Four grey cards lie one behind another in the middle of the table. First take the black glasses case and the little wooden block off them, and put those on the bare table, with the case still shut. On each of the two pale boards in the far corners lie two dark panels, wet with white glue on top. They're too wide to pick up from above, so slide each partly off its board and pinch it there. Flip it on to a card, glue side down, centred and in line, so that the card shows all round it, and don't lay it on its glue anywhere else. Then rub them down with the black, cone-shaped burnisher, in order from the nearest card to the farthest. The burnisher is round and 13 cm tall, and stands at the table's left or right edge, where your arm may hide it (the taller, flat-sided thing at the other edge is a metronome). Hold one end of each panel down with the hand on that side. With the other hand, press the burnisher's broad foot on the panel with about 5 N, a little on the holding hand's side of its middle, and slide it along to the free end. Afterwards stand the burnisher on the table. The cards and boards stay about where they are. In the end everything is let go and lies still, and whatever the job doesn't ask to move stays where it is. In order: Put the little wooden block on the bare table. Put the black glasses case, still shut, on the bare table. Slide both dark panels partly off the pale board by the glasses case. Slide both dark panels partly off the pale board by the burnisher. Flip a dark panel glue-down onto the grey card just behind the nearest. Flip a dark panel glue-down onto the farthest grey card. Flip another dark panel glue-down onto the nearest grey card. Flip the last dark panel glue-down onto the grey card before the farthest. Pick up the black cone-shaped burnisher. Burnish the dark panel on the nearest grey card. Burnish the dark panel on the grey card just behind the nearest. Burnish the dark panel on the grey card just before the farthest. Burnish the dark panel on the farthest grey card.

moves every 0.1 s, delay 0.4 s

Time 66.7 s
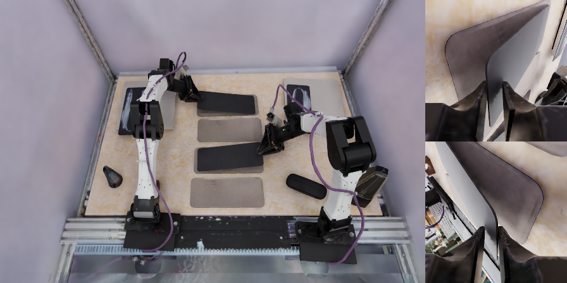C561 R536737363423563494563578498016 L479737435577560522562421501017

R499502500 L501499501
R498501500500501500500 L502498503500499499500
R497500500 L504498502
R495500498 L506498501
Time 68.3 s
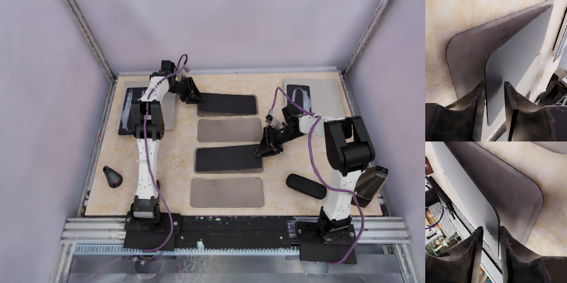C561 R535739362423563493563577497023 L481740434577560522561421503025

R500500500500500500529 L499496501502500500530
R500501500499500500529 L499499501501500500530
R500501500499500500520 L499502500500500500521
L499503499
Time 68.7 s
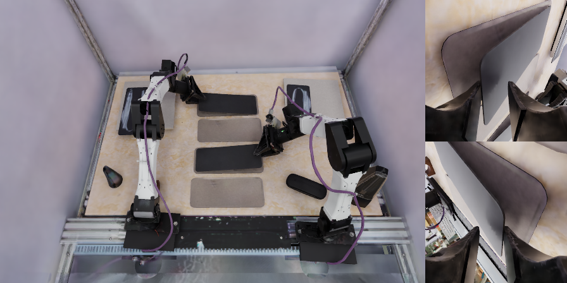C561 R534738362422563494563578498028 L481738434577560522561421503029

L499504499
L499504499
L499503499
R500501500499500500524 L499503499499500500526
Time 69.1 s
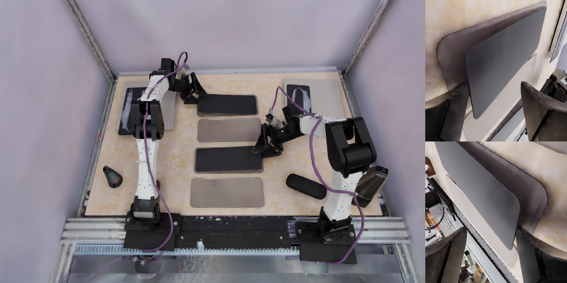C561 R534738363422563495563578498057 L481737435577560523561421502059

R500501500499500500524 L499503499499500500526
R500501500499500500517 L500503499499500500518
L500503499
L500503499
L499503499
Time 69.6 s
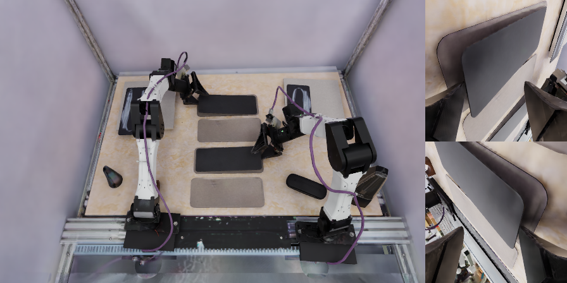C561 R534738363422563495563578498072 L481737435577560523561421502076

L500503499
R500500500500499500505 L500503499499500500505
R500500499500499500505 L500503498499500500505
R503500497 L497503496
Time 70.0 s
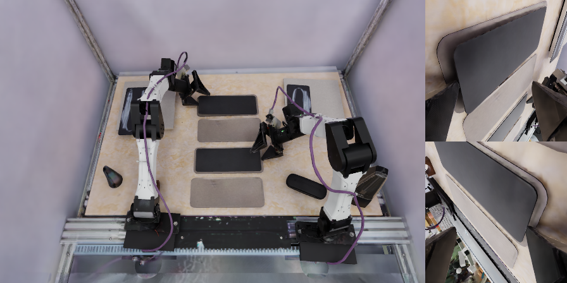C561 R534738362422563494563578498080 L481737435577560523561421502085

R506500494499498500500 L495502495498501500500
R514494493 L488491498502502500500
R522488493501497500500 L482483499506503501500
R528477501513497500484 L470470500518506501481
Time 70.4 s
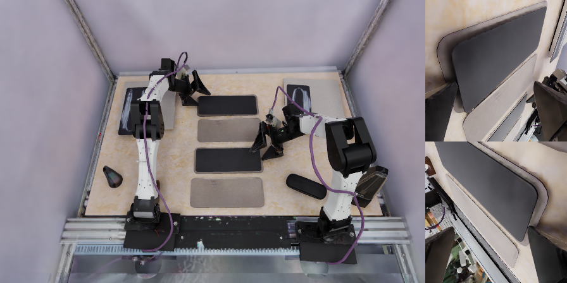C561 R534738362423563494563577497085 L481738434577560523561421503089

R531467509524496500484 L460458501530508502481
R533464518543494497460 L449454492545512506460
R536469522555493493464 L444452487559516508462
R540479522561493486468 L442458480566518515466
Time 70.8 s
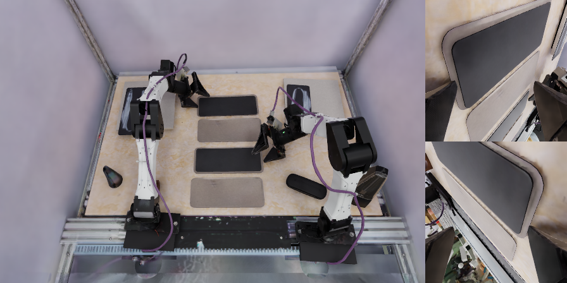C561 R539737360424564491564576496081 L478738433577560522562421501085

R542485527564494480489 L441463479569519521487
R543486531564495472500 L441470480567518529500
R544485534564497466500 L441473480565516536500
R546485535562499459500 L441477481560514543500
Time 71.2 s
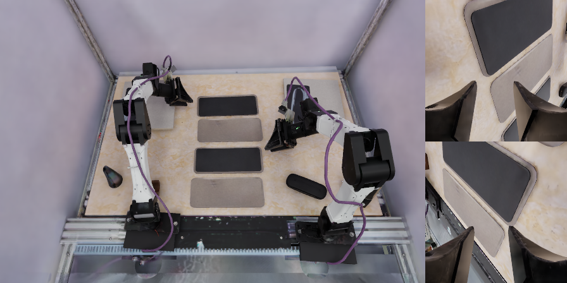C561 R548727364425564515565570530033 L461729423575556536566431470033

R548485536559501454500 L439481482557512548500
R546487535554501448500 L437486484551509555500
R545488535550502444500 L435491483547506559500
R545490533544502440500 L436495482540503563500
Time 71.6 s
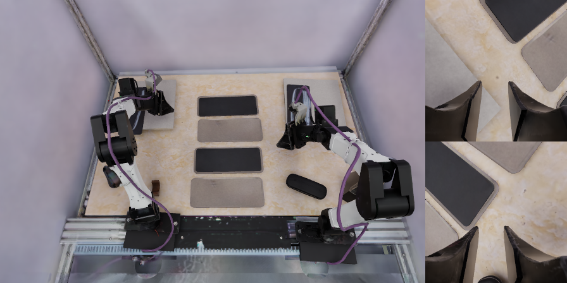C561 R559724369439563548575526561030 L444724410566550556572477434030

R546491530539504438500 L435495482536502566500
R544490528532504437500 L436493483530500567500
R541492526526505436500 L436491482526498568500
R536496524520506443500 L442490485521496562500
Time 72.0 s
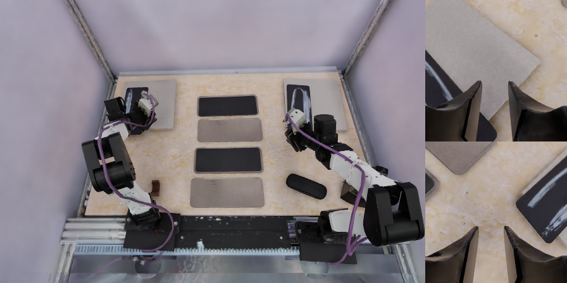C561 R568725375466559573569463562030 L428724399546550573562541433030

R530497522517506451500 L447490487519494555500
R523506517514506467500 L461501496514495539500
R517515513512505479500 L473513501510496526500
R513520507509504489500 L484524506505497514500
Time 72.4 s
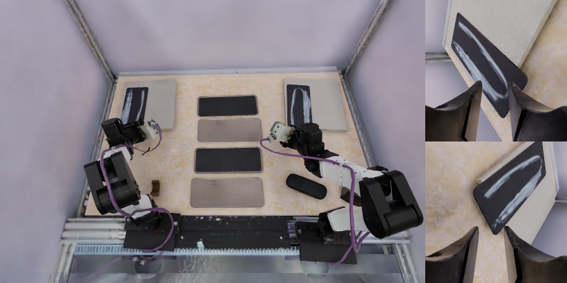C561 R576728381491554584537424553030 L414727390521551584530578445030

R510520504507504494500 L490529506503498507500
R508510504507503497500 L492519508503498505500
R508504505507504498500 L494513509503499504500
R509500503506504498500 L495507508503499503500
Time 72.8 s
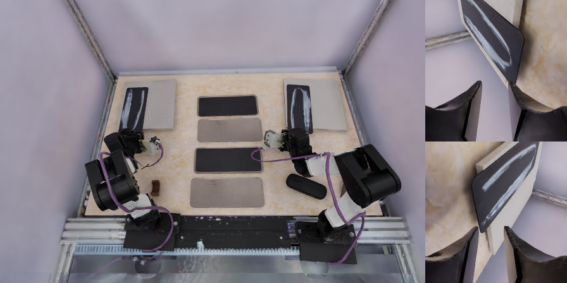C561 R581739385509551585509414551030 L405736386502549587503587451030

R510499502505504498500 L496506506502499502500
R510496501505504498500 L497504505
R510496500504504498500 L497501504
R510496499503504498500 L497500504
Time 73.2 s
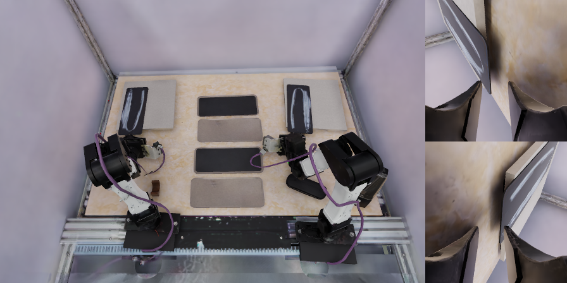C561 R581746386510551585507414551029 L404743386500550587502587450030

R510496498503504498500 L497500504
R510497498503504498500 L498501503
R510496498503504498500 L498501503
R509496498503503499500 L498501503
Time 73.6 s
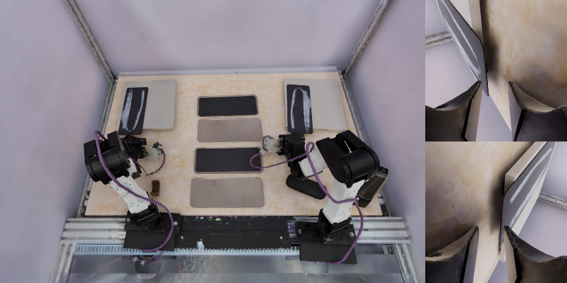C561 R581746387510550586507413549029 L404744386500549587502587451030

R507497498502502499500 L498500503
R504497500 L498498503
R502497501 L499498503
R500497501 L499498502
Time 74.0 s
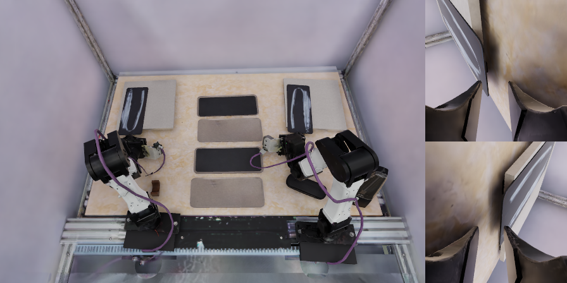C561 R581746386511549587507413548029 L404745387499549587502587451030

L499498502
L499499502
hold
hold
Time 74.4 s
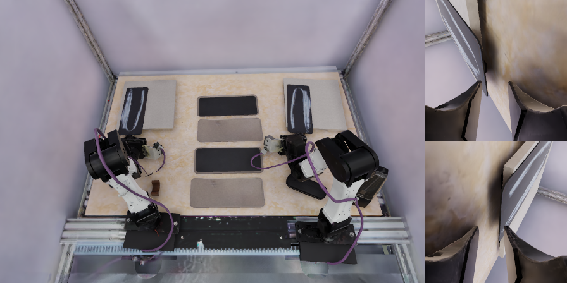C561 R583745386513547587507412547029 L404745387499549587502587451030

hold
hold
R499501503 L500502501
R499501505 L499502504500499500500
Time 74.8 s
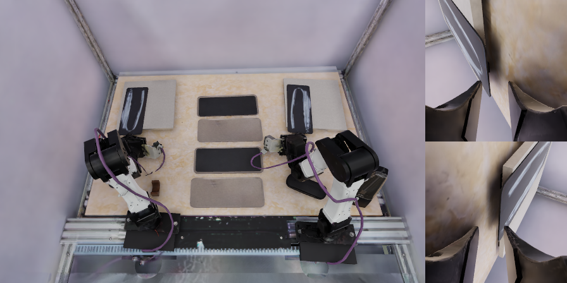C561 R583745386513547587507412547029 L403744388499549587501587451030

R500503511 L499504510
R500505517 L500504515
R500505523 L500504518
R498504526 L500504517
R497503522 L500505514498499498500
R496504518499497501500 L501505510497499498500
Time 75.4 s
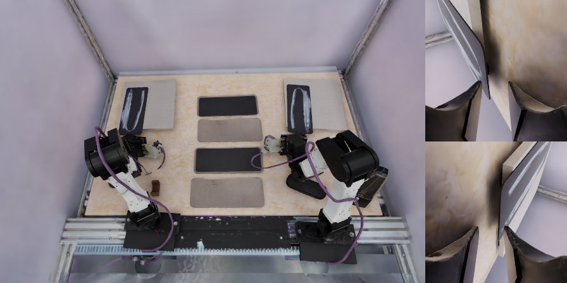C561 R584745387514547587507412547029 L403745390499548588500588452030

R495503512498497500492 L501505504497499497491
R495503508498497500492 L502505499496499497491
R495502505498497500482 L502504497496499497482
R495499504498498501488 L501500497497499497488
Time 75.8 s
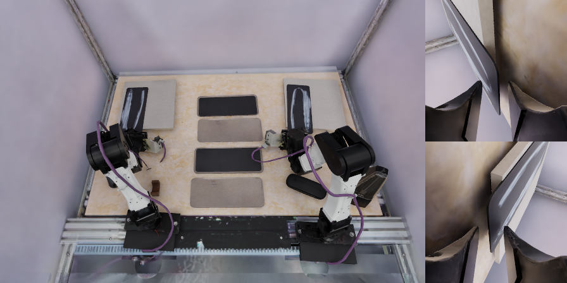C561 R585745393516546587507411545029 L403745396499547588499588453030

R495497505499498501488 L501495499499499498488
R495494506499498501495 L501496497498499498492
R495488506501498501490 L502491498500499497487
R495483507503498500491 L502489498501499497488
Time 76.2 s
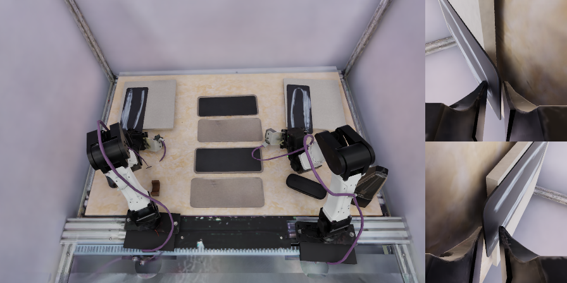C561 R585745394515546587507411546011 L403745397499548588499588452014

R496471508508498499491 L503479498504499496489
R496462507510498498492 L503470497507499496490
R497450507514498498493 L504457498511500496491
R498442506516498498494 L504451497513500496493
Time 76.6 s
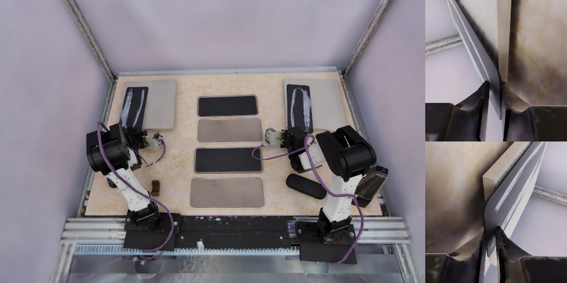C561 R585743394515545588507411545010 L403742398498545589499589455012

R498452504513498499500 L505462495509501496500
R498467501508499499500 L505475493505501496500
R498484500504499499500 L504487494502501497500
R498492500 L504493494501501497500
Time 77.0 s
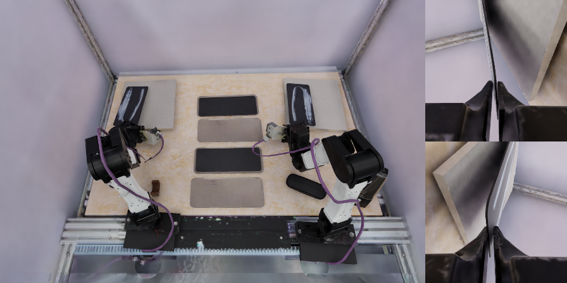C561 R585728397515532594506405531003 L403726401497531595498595469002

R497496500 L503498495
R497496500 L503499495
R498496500 L503498495
R498496500 L503497495
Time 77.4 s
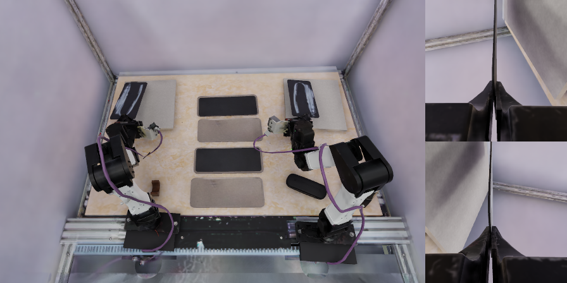C561 R585721398515525596505403525001 L403720400498527596499596473002

R498496500 L502497495
R498496500 L501497497
R498497500
R498499500 L499502499
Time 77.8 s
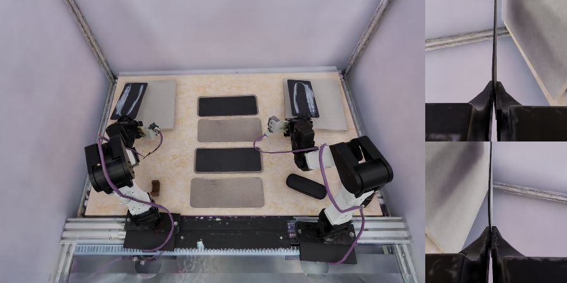C561 R585721398515525596504403525001 L404720400499527596500596473002

L499503499
L499502499
hold
hold
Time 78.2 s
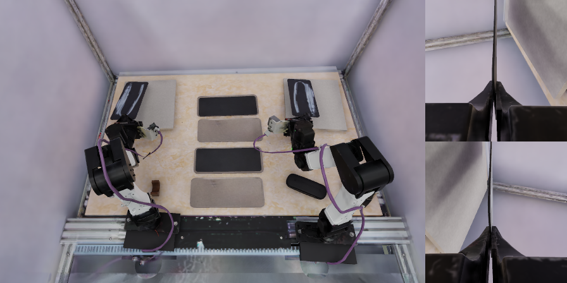C561 R585720398514525596504403524001 L404719399500526596501596474002

hold
hold
hold
hold
hold
